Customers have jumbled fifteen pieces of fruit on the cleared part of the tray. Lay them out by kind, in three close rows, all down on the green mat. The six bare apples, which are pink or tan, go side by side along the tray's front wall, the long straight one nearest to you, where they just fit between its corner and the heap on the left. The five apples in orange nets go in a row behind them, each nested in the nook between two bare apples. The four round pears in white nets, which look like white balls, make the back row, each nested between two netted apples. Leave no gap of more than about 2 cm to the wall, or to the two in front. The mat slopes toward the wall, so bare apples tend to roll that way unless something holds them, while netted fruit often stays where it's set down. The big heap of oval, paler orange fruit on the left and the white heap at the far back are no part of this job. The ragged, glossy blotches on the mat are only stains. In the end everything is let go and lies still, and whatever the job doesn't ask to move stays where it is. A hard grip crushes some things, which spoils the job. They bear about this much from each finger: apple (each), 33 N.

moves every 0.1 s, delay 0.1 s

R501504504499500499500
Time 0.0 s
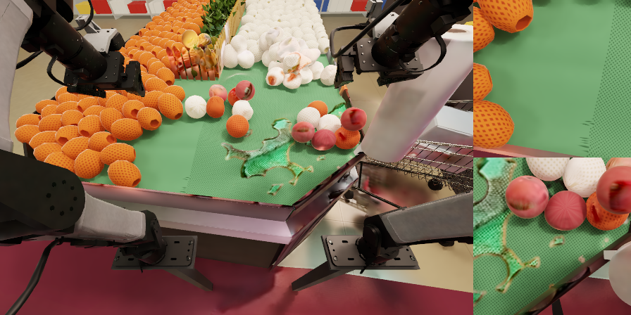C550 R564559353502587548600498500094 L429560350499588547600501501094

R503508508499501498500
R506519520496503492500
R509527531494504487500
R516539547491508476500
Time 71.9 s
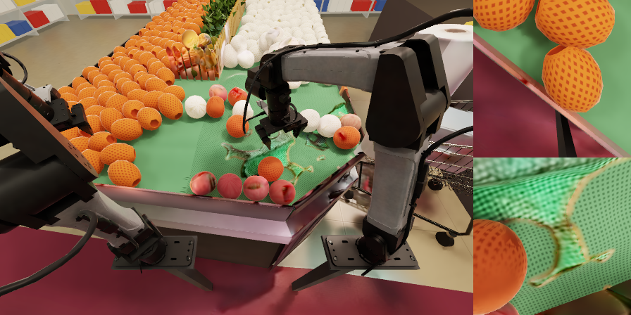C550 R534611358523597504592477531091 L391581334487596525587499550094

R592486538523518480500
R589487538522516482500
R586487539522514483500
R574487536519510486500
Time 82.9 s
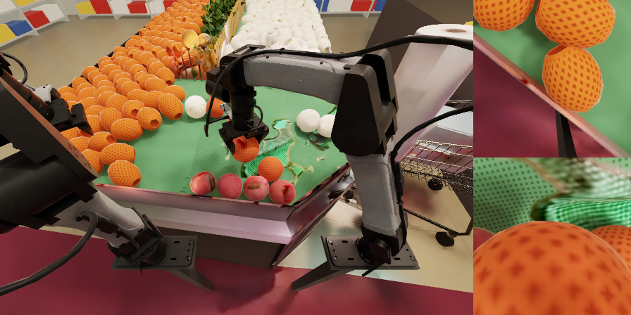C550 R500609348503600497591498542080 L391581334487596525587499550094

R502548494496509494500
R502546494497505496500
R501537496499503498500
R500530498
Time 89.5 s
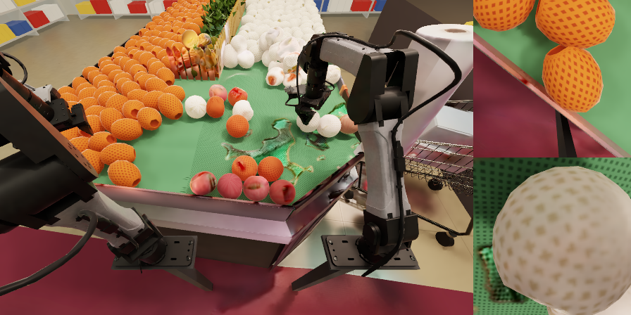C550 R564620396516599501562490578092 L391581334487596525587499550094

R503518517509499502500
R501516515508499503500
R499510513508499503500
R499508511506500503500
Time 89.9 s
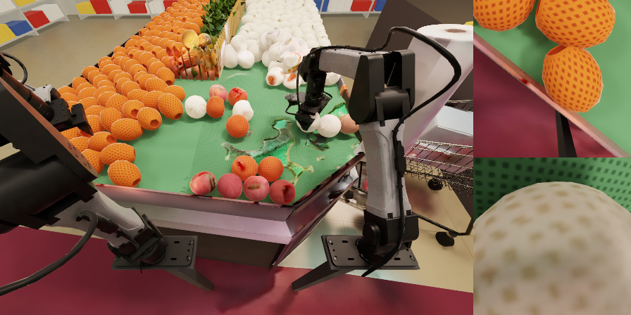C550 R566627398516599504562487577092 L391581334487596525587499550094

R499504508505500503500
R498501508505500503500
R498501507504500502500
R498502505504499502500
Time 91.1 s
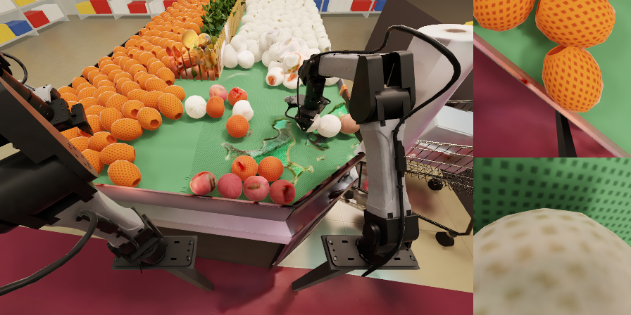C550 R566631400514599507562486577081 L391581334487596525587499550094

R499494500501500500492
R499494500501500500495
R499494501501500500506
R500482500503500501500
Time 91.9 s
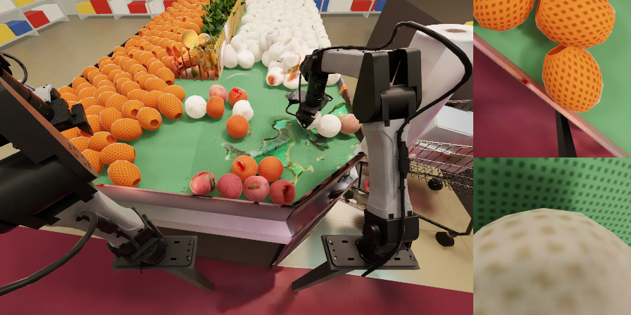C550 R566625400513599510562484577081 L391581334487596525587499550094

R469422466504512506500
R448434453502519510500
R428448447500522513500
R417466445498526515500
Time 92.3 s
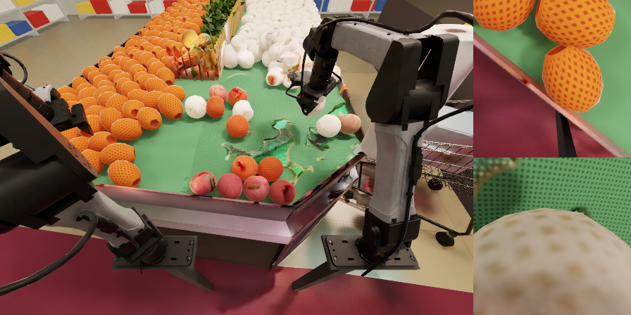C550 R558603392508598515571483569081 L391581334487596525587499550094

R417481444496530516500
R421495445494532515500
R424501449494533514500
R432506459496529511500
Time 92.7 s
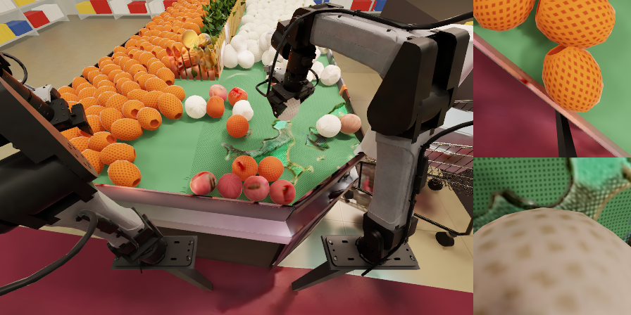C550 R531596375497599513585496553081 L391581334487596525587499550094

R440510468497525508500
R458511483500519506500
R472512495502515505500
R485510502502510503500
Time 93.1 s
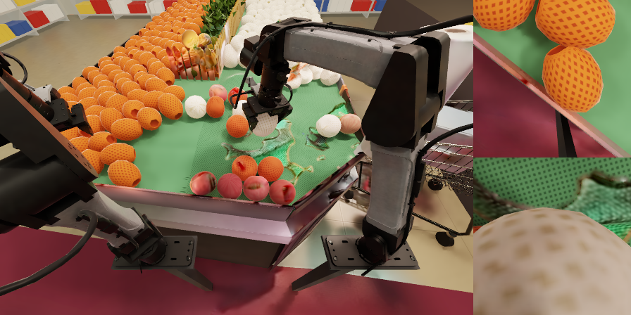C550 R514600362493599508593504536081 L391581334487596525587499550094

R490504505503507502500
R491499506503504502500
R491499506503503502500
R492499505503502501500
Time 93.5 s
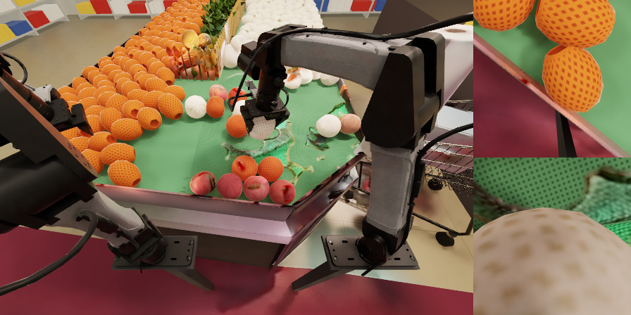C550 R513602362492599508595505530081 L391581334487596525587499550094

R492499505503501501500
R493500504
R495500503
R497500503
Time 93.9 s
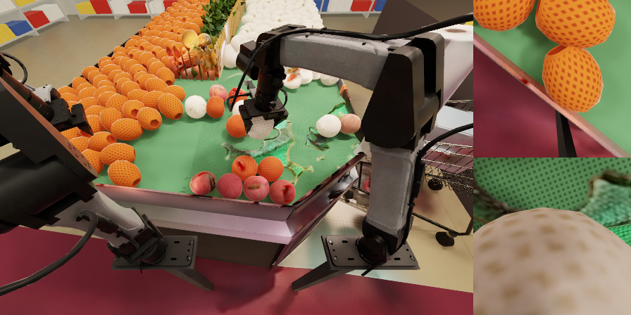C550 R511602362491599510596506529081 L391581334487596525587499550094

R499500503
R500500503
R500500502
R500500502
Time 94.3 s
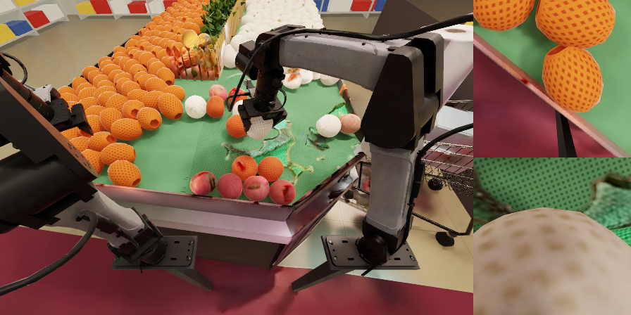C550 R511602362491599510596506529081 L391581334487596525587499550094

R500500502
hold
hold
hold
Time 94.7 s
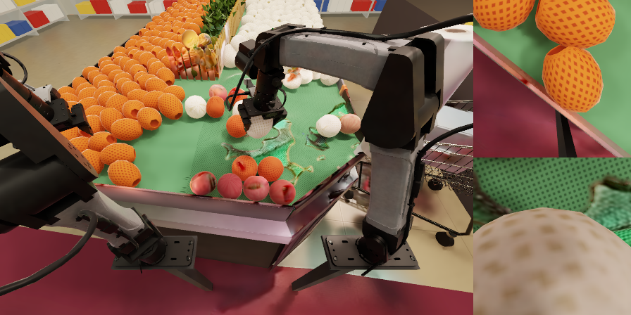C550 R511601363491599511596505529081 L391581334487596525587499550094

R500503500
R500503500
R500502500
R500502500
R500502500
R501502499
hold
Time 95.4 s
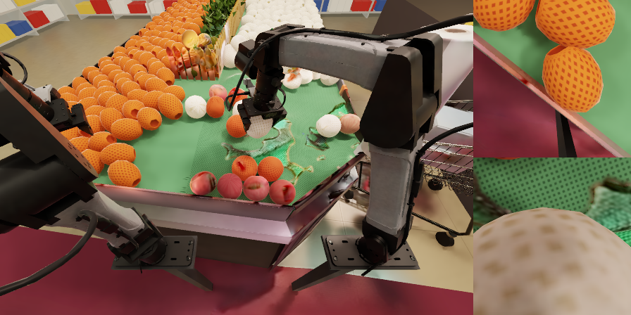C550 R511601363491599511596505529081 L391581334487596525587499550094

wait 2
R500511497499504500500
R500520495499508501500
R500536493498511501500
R500545492498512502500
R499539496500509503500
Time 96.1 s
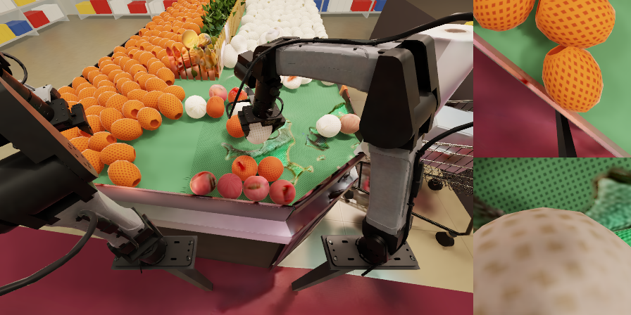C550 R511609362493599509597505523081 L391581334487596525587499550094

R497532501502506504500
R495523503503504504500
R495521503503502503500
R497519500502502502500
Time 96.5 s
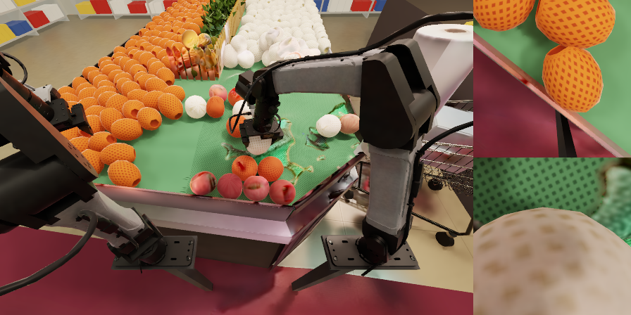C550 R511620361493599510598506518081 L391581334487596525587499550094

R499518498
R501517497
R502516498
R502514497
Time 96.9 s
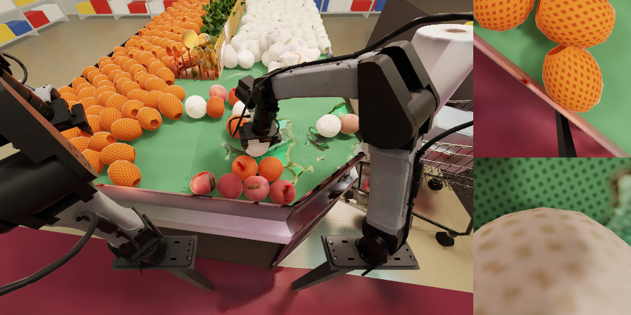C550 R510623362491599512598507518081 L391581334487596525587499550094

R503513497
R503512496498501499514
R504511495498501499514
R504510494498501499509
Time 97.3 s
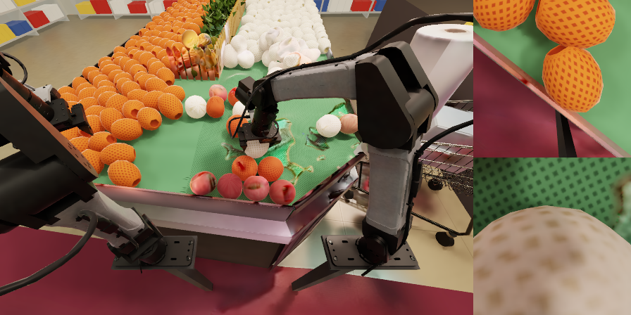C550 R509624362490599513598508518089 L391581334487596525587499550094

R505511493497501498500
R505511492497501499500
R505510493497501499500
R504508494497500499500
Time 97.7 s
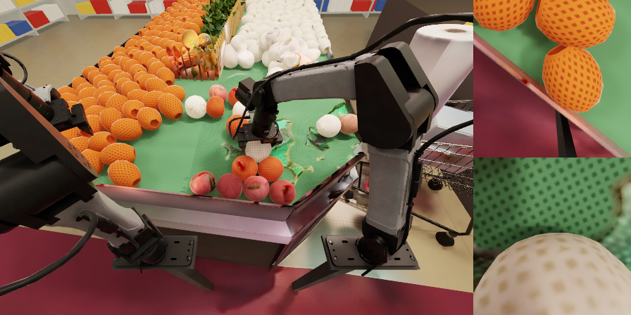C550 R510625362491599513598507517094 L391581334487596525587499550094

R501503497
R500502498
R500502498
R500502498
R500502498
R501501498
R501501499
R501501499
R501501499
hold
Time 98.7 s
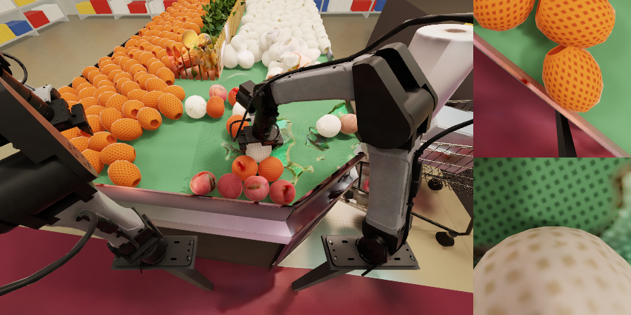C550 R510626361491599512598507517094 L391581334486596525587499550094

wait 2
R501491499
R501482499501500501500
R502463499
R504444498503500502500
R496422510508499502500
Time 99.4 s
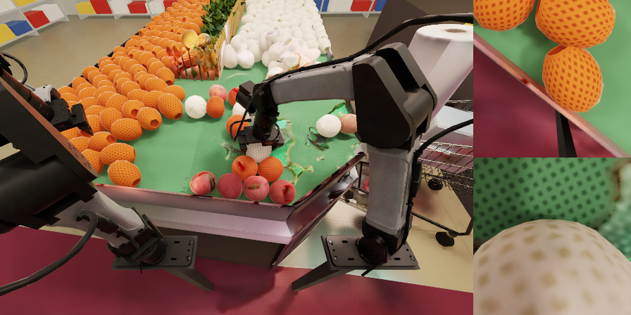C550 R511625361492599510598506517094 L391581334486596525587499550094

R490407520513498502500
R478412538517496501500
R473431548518495497500
R474472547513495493500
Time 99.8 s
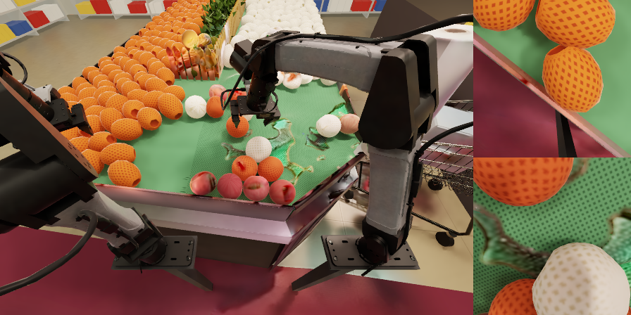C550 R503599371484596524597512519094 L391581334486596525587499550094

R479506541507496489500
R492522525502497488500
R498518516502498490500
R504504506503499493500
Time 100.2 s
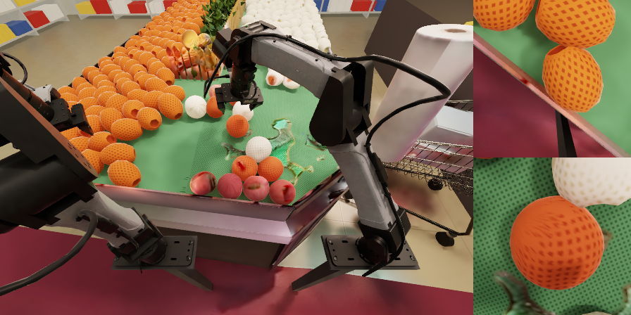C550 R494601384487595530597506523094 L391581334486596525587499550094

R504492503504499496500
R502488503505499498500
R502488503504499498500
R502488503504499498500
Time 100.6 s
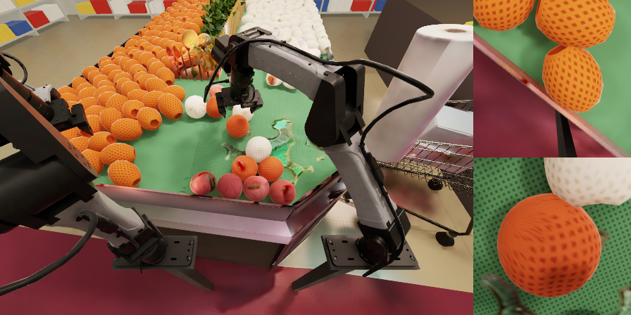C550 R494603385490595529597503523094 L391581334486596525587499550094

R502488503504499498500
R501492502504499498500
R501496500
R501498500
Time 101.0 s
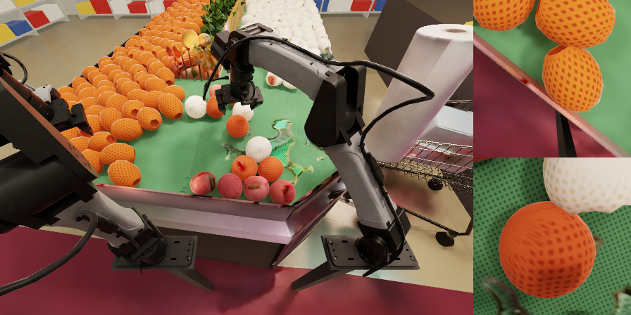C550 R494601385491594532597501524094 L391581334486596525587499550094

R501498499
R502498500
hold
hold
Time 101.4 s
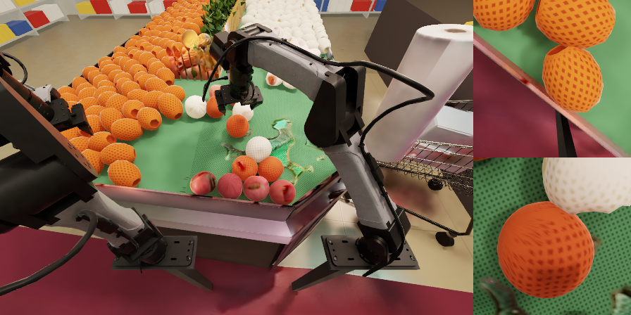C550 R494601385492594533597500525094 L391581334486596525587499550094

hold
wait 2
R500498500
R500497500
R500496500
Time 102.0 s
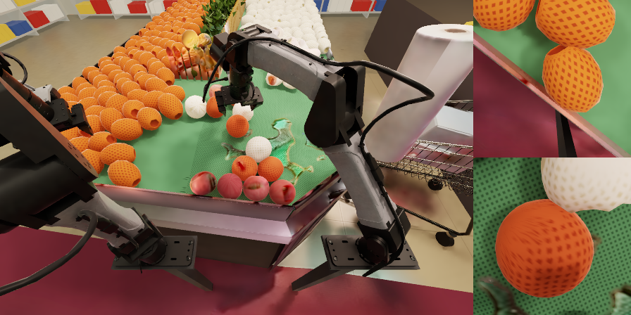C550 R495601385492594532597499525094 L391581334486596525587499550094

R500496500
R500496501
R500496501
R500496501
R499496501
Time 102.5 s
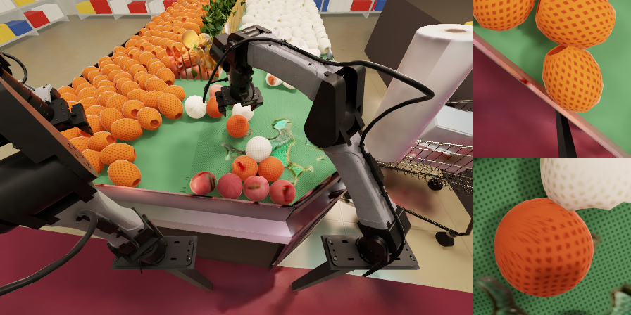C550 R495602385493595532597499525094 L391581334486596525587499550094

R499496501
R499497501
R499498501
hold
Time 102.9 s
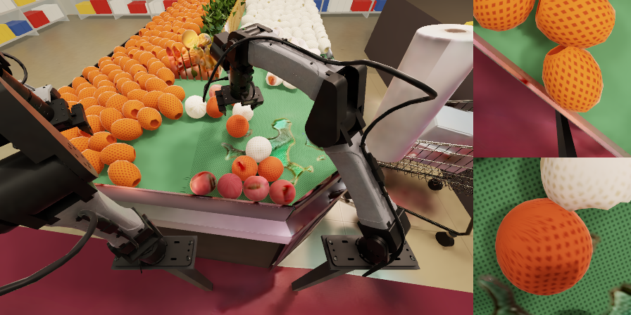C550 R495601385492594532597499525094 L391581334486596525587499550094

hold
R498507503
R497516504500500502500
R496528507
R493536510502500504500
R489536514503500505500
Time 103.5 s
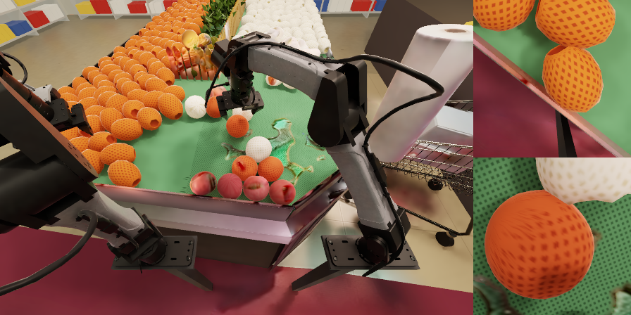C550 R496607384494595530597498525094 L391581334486596525587499550094

R488533516504500505500
R487523518504500506500
R489523516503500505500
R493523512501499503500
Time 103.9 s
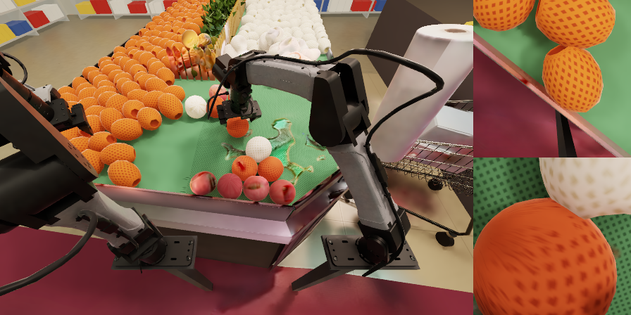C550 R494615386492594533597500524094 L391581334486596525587499550094

R496525509
R497523507
R498522505
R498523504
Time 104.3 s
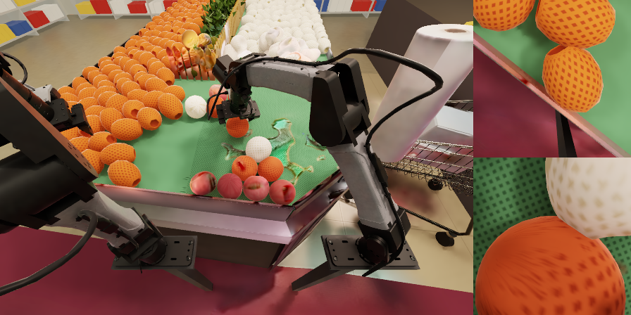C550 R493616388490593535597501525094 L391581334486596525587499550094

R499523503
R499523503497500500500
R499524503497500499500
R500522502497500499495
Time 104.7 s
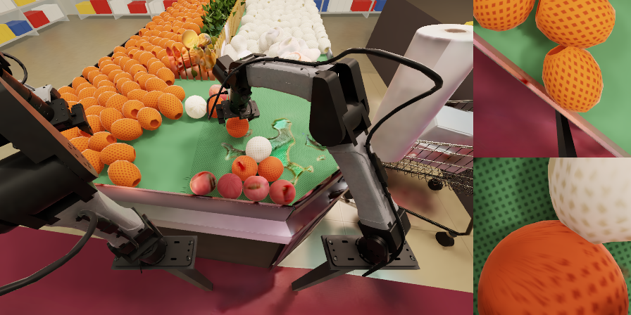C550 R492616389489593536597502525094 L391581334486596525587499550094

R500520501497500499495
R500513500498500499492
R500505500499500500492
R500500500500500500492
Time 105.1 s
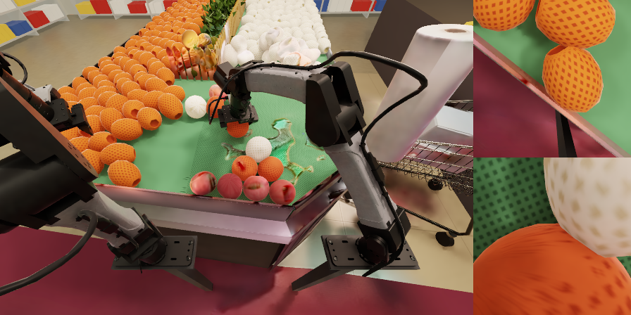C550 R493621389490594533597502525085 L391581334486596525587499550094

R499499499500499500492
R498499499500499500492
R498499499500499500495
R498499499500500500495
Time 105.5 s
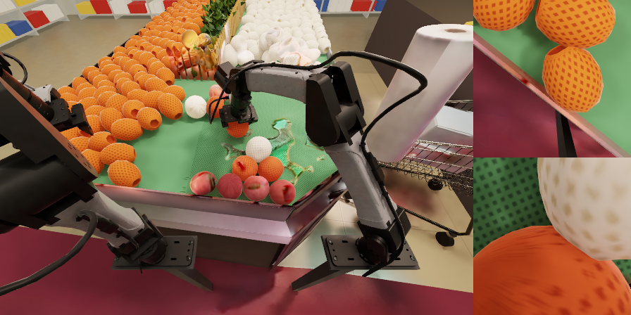C550 R493621390490594533597502525080 L391581334486596525587499550094

R499486499501500501506
R500473499503500502500
R503453496504500503500
R505433492504500504500
R504415478502496503500
R500398466501492503500
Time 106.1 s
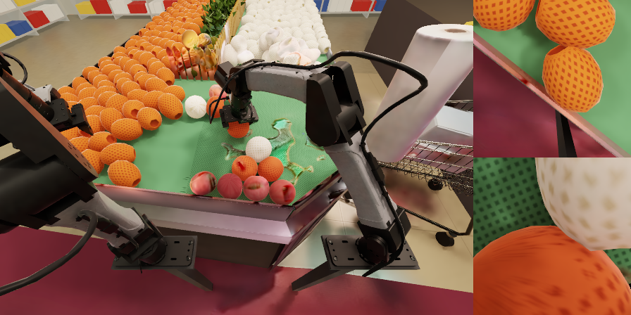C550 R494620388491595530597501525080 L391581334486596525587499550094

R486399447499486504500
R476410427496481504500
R469438412492479502500
R468462408489478500500
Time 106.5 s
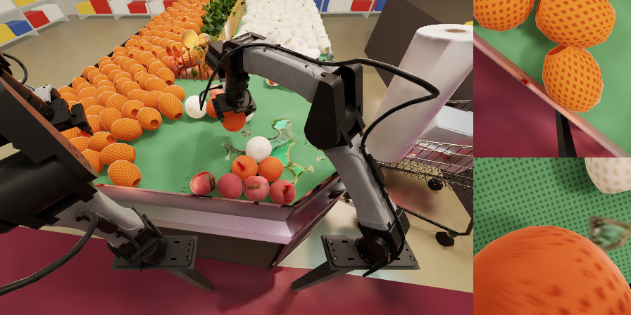C550 R488604376488596525593502536080 L391581334486596525587499550094

R475481424491483500500
R482492441493488500500
R494496464496494500500
R497492481499497502500
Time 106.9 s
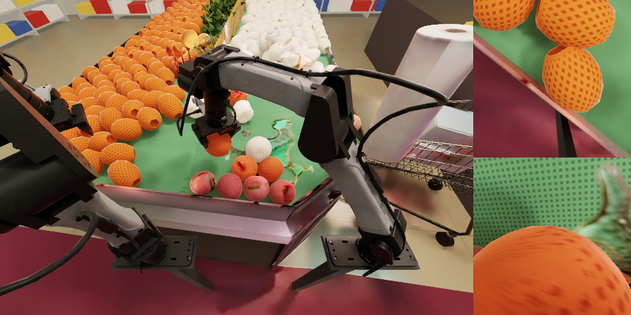C550 R478609352490599507584504554080 L391581334486596525587499550094

R497480495503499505500
R496473500505500507500
R498470502505501507500
R499470501505501506500
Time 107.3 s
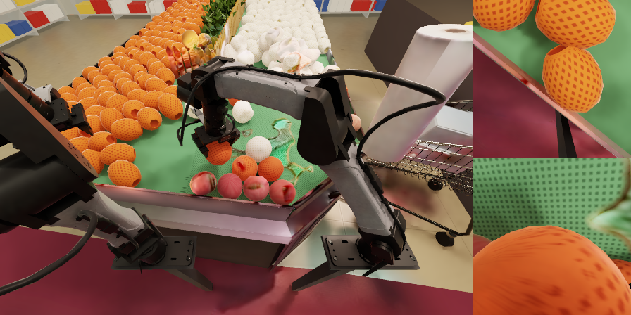C550 R478613349492600505584504555080 L391581334486596525587499550094

R500469500504501506500
R500468500504501506500
R500469500504501506500
R500471500504501505500
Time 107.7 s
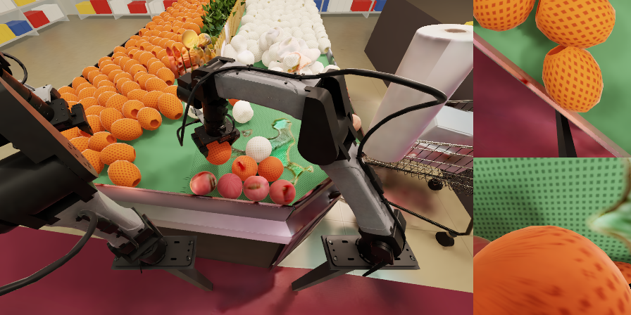C550 R478612349491599505583505555080 L391581334486596525587499550094

R501477500503500504500
R501488500
R501498500
R501503499
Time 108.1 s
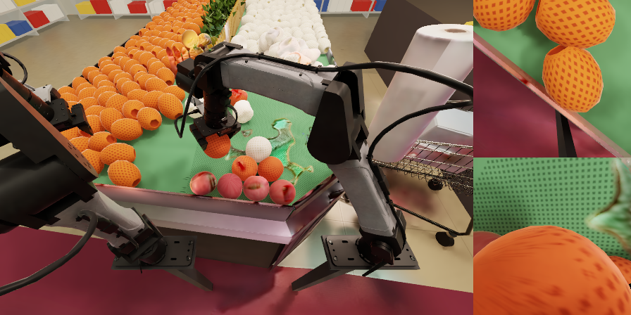C550 R478604350486599509583507555080 L391581334486596525587499550094

R500504499
R501504500
R501503500
R501503500
R500503499
R500503500
R499503500
R500503501
R499503500
R499503500
R499503500
R500502501
R499503501
R500503500
R500504500
R500504500
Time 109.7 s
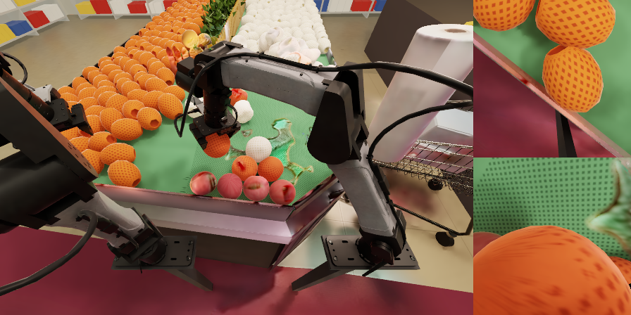C550 R478604350485598509583507555080 L391581334486596525587499550094

R500504500
R501513499498500497500
R501520497497500495500
R501532496496500493500
R502540495495500493500
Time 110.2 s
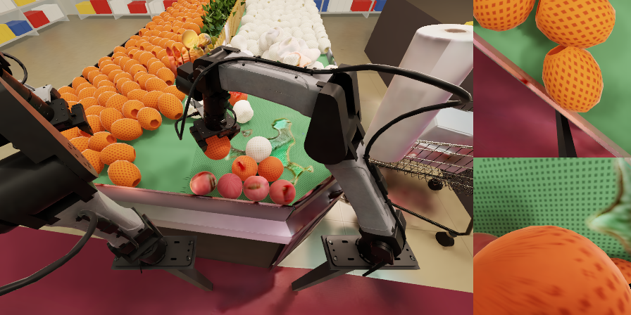C550 R478608350488599507583506555080 L391581334486596525587499550094

R501540495496500495500
R502539495498500497500
R499533497
R496528499
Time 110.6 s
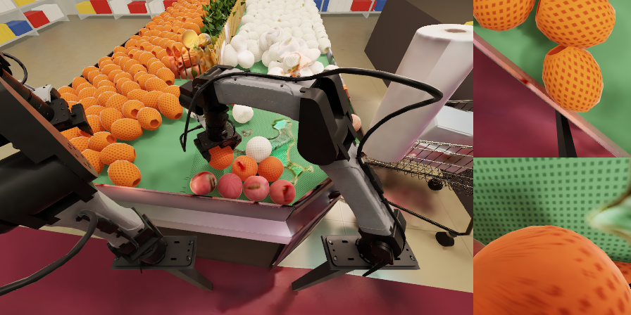C550 R480619348495600503584503555080 L391581334486596525587499550094

R493519500
R493515500502500503500
R495513499
R496513498
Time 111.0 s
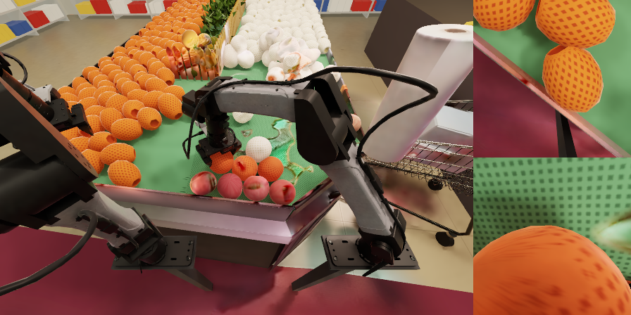C550 R479624349494600503584503555080 L391581334486596525587499550094

R497510497
R498508497
R499508496500500500514
R500508495499500499509
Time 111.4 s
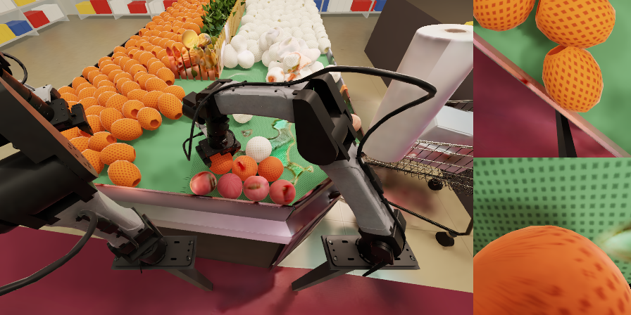C550 R479625349493600504584503555082 L391581334486596525587499550094

R500507496
R500507495
R500507496
R500507496
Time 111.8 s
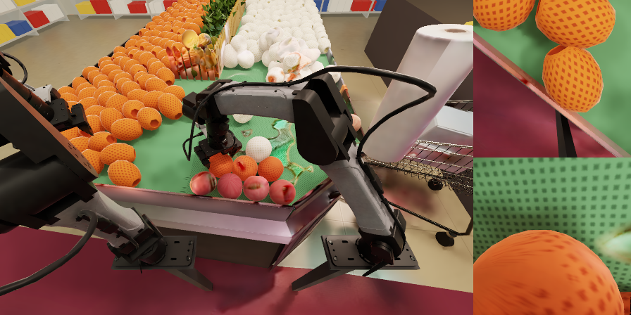C550 R478626349493600504584504555089 L391581334486596525587499550094

R501507496
R502506497
R503505498
R502504499
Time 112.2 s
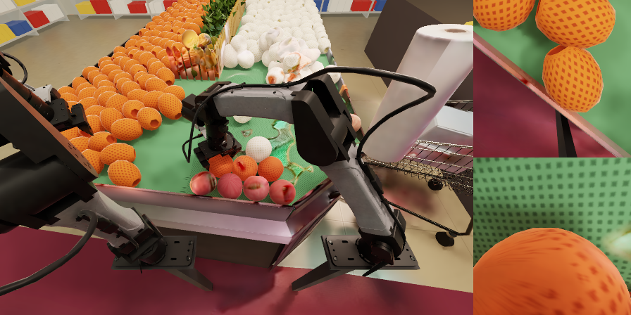C550 R478626348493600504584503555089 L391581334486596525587499550094

R501503500
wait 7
R501492500501500501500
R500482500
R502463500502500502500
R502443500503499504500
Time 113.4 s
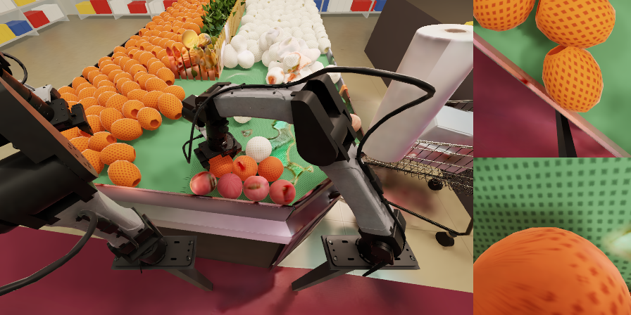C550 R478627348494600504584503555089 L391581334486596525587499550094

R518425506504498503500
R536414511506496502500
R562419520506494497505
R582426531507493494505
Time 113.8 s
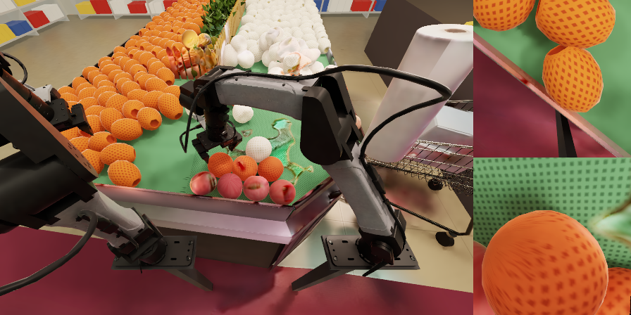C550 R481615349492600505582504556090 L391581334486596525587499550094

R594443538508491488500
R598459538507489484500
R599474533504487479500
R599483531502486476500
